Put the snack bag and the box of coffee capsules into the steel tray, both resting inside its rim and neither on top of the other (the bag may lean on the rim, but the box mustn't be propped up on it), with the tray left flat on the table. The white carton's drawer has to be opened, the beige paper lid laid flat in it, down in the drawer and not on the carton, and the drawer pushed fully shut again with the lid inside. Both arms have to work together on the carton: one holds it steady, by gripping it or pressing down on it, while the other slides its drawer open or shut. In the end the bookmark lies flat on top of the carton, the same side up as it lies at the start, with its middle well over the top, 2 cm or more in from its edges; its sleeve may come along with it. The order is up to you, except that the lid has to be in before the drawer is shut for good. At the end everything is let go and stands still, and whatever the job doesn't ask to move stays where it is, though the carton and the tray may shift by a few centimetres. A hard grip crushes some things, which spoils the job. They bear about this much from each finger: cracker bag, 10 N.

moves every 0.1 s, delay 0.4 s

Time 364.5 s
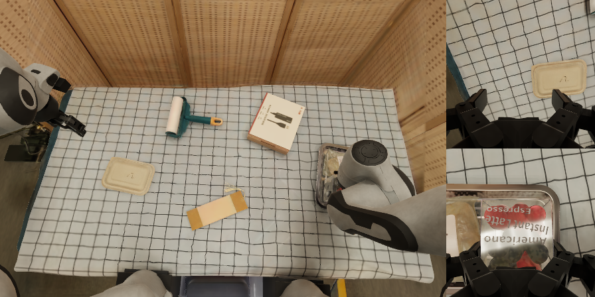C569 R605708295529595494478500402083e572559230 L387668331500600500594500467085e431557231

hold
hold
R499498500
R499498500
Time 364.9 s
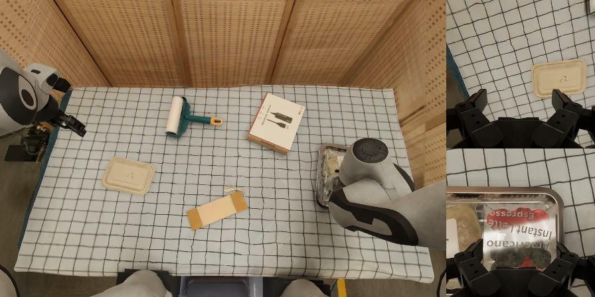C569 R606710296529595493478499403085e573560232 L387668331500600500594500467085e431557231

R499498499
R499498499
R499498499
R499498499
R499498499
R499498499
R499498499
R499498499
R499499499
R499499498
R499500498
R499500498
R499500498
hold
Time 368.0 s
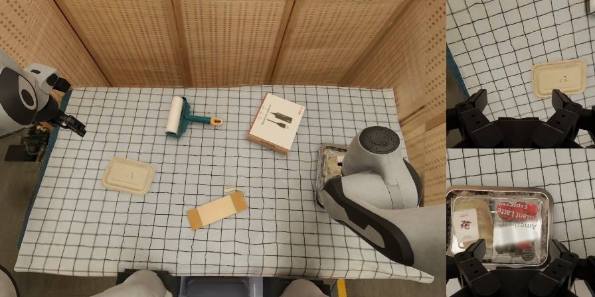C569 R596692296527596496483500401085e564556212 L387668331500600500594500467085e431557231

R408497480498486508500
R409497481498486508500
R409497482498486508500
R409498482498486508500
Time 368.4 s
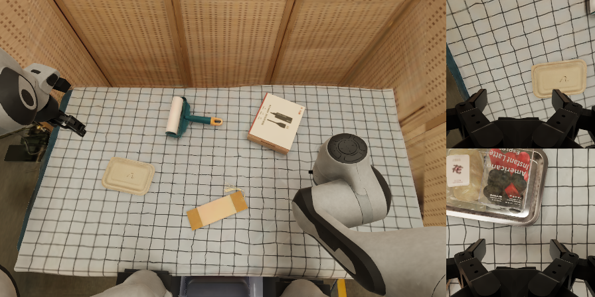C569 R570692292521598498497499400085e560556203 L387668331500600500594500467085e431557231

R408498483498486508500
R407498485498486508500
R404498488498486508500
R409504490497487508500
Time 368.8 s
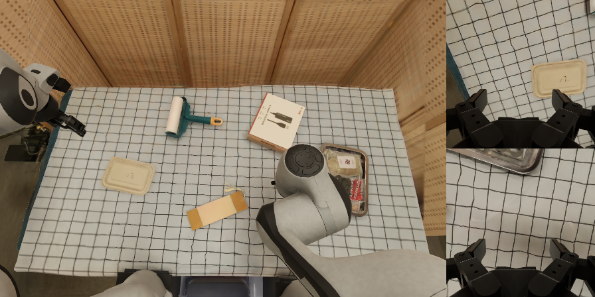C569 R543692287514599500512499401085e560556199 L387668331500600500594500467085e431557231

R413511492497488508500
R428524495496491507500
R440533497496494506500
R456545499496498505500
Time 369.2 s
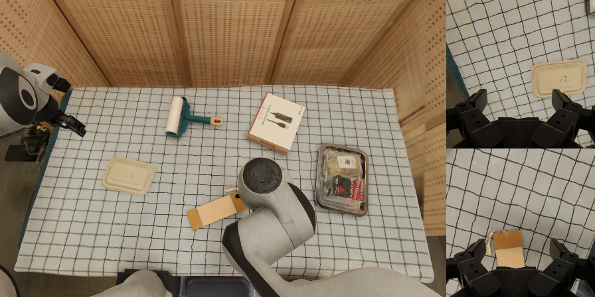C569 R517690282508600503528500404085e559556200 L387668331500600500594500467085e431557231

R466553500496500503500
R476548501496501502500
R482540502497502501500
R485526504497502502500
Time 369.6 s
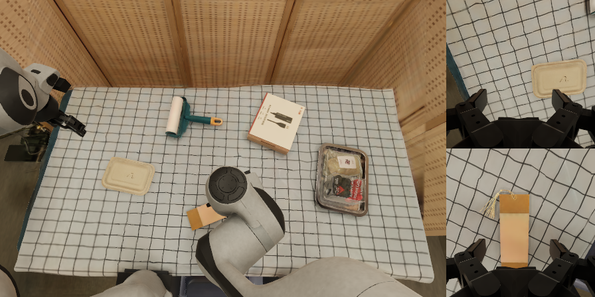C569 R501695280502600503538502407085e555556209 L387668331500600500594500467085e431557231

R488515506498502501500
R491508507
R492505508
R493505507
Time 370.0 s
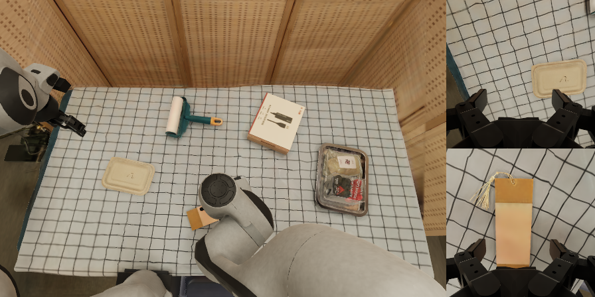C569 R497706278502600501538500408085e549557221 L387668331500600500594500467085e431557231

R494505506
R495506505
R496505503
R497504502
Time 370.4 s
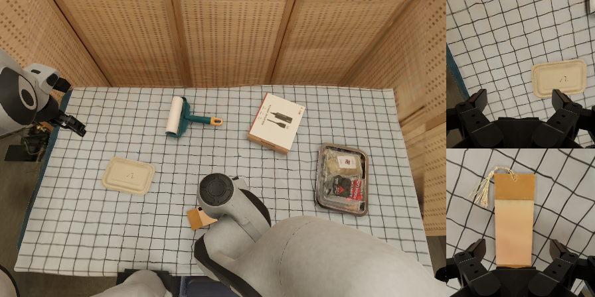C569 R496707279501600501538500407085e548558224 L387668331500600500594500467085e431557231

R498502501
hold
hold
R501498499
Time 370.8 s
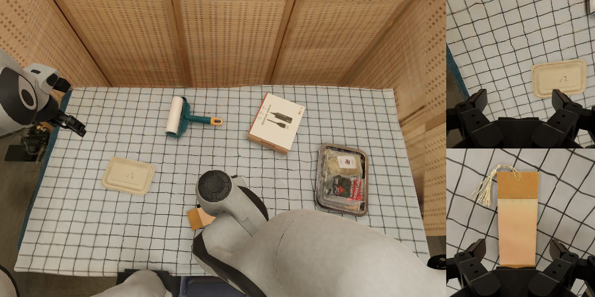C569 R495708280501600499537499407085e547559226 L387668331500600500594500467085e431557231

R501498499
R501498499
R501498499
R501498499
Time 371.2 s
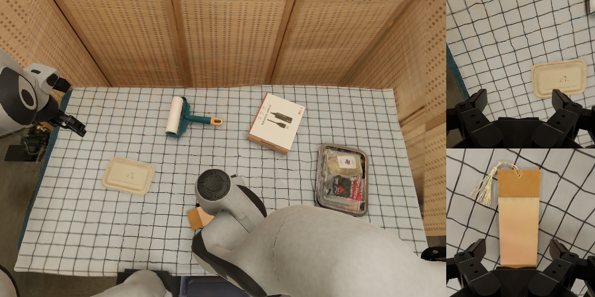C569 R495709280501600499536499407085e547559227 L387668331500600500594500467085e431557231

R501498499
R501498499
R501498499
R501498499
R502498499
R502499498
R502500498
R502500497
R501500498
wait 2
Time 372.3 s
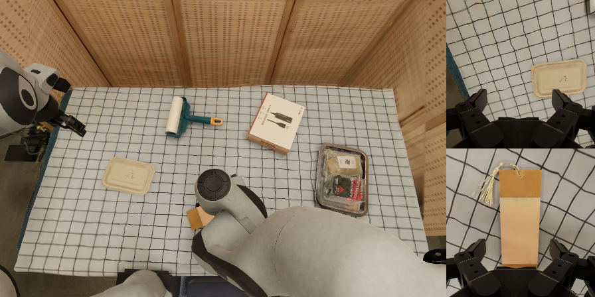C569 R495708281501600500536500407085e547559227 L387668331500600500594500467085e431557231

R500505499
R500511499
R500522500
R499532501
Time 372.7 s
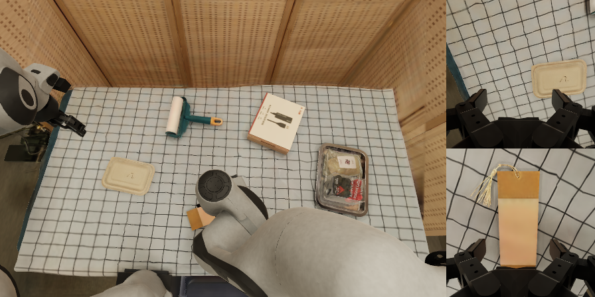C569 R495708280501600500537499407085e547559227 L387668331500600500594500467085e431557231

R498536501
R497537501
R496532501
R494527503
R493519505
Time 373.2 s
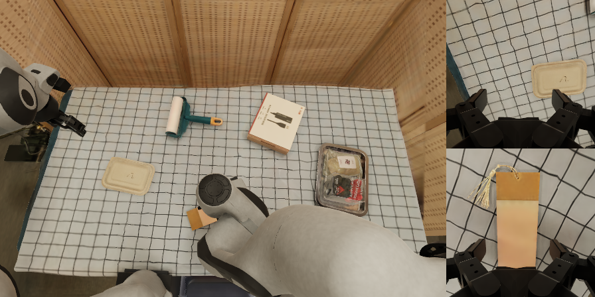C569 R496712280502600501538501407085e546560230 L387668331500600500594500467085e431557231

R493513506
R493509507
R494508507
R494507506
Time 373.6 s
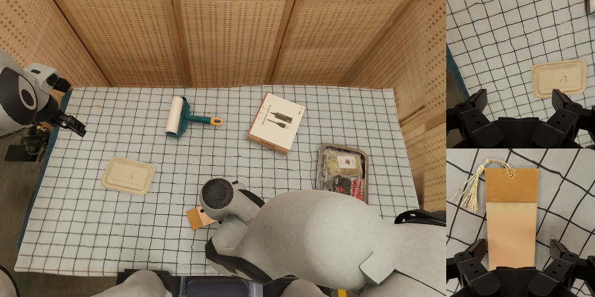C569 R497719278501600500537500407085e544563237 L387668331500600500594500467085e431557231

R494508506
R495507505499501501474
R496506503499500501474
R498504502500500501479
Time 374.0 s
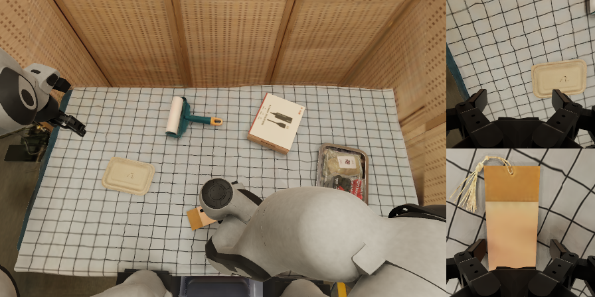C569 R496720279501600500537500407085e543564238 L387668331500600500594500467085e431557231

R500502501500500500488
R500500500
R500500500
hold
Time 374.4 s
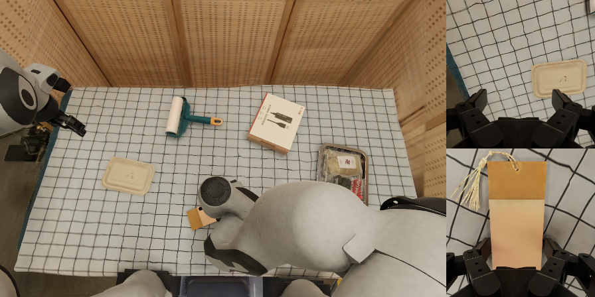C569 R495720280501600500537500407064e542565240 L387668331500600500594500467085e431557231

R500500500500500500514
R500494500500500500496
R500488500500500500495
R502472502500500500488
R505456504
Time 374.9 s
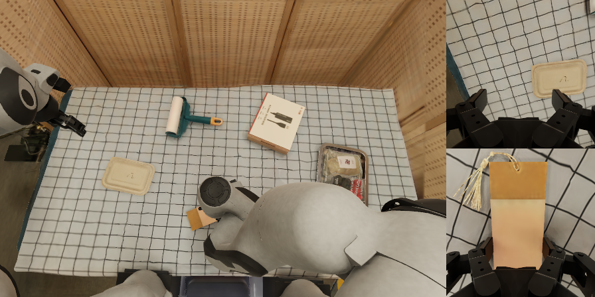C569 R495720280501600500537500407065e542564239 L387668331500600500594500467085e431557231

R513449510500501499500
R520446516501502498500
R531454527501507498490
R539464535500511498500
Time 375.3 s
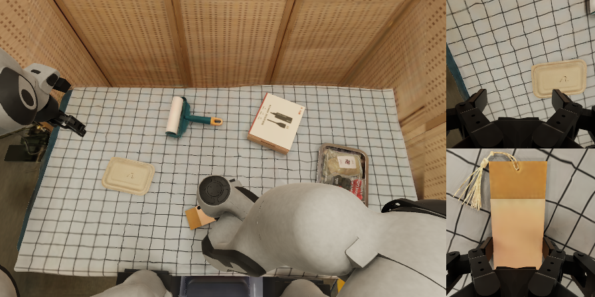C569 R493718281499600499536500407063e544563237 L387668331500600500594500467085e431557231

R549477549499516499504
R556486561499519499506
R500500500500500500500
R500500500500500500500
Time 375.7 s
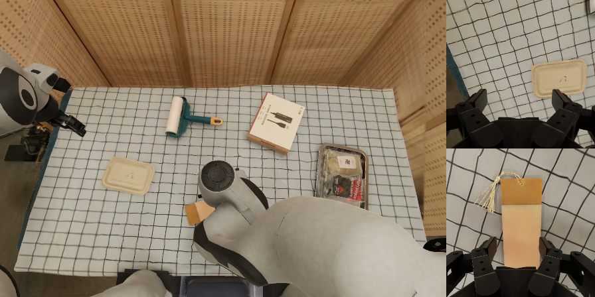C569 R498706289500600501529501404053e548560229 L387668331500600500594500467085e431557231

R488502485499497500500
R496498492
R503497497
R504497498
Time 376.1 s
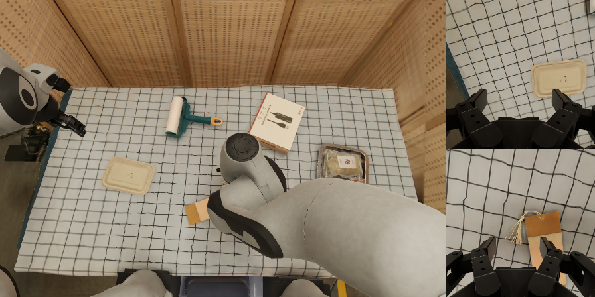C569 R506703300500600502519502402059e551559230 L387668331500600500594500467085e431557231

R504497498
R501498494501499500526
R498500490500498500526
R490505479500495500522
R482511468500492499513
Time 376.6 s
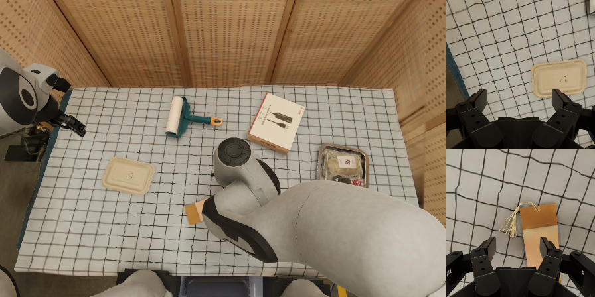C569 R504704299500600502520502402059e550559230 L387668331500600500594500467085e431557231

R476515460499489499500
R473518456499488499500
R478515464499490499500
R484512473500493500500
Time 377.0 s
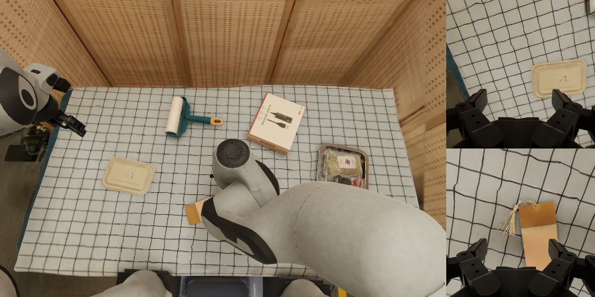C569 R501705295500600501524501403085e549560230 L387668331500600500594500467085e431557231

R493507484500496500500
R498503491
R501501495
R501500496
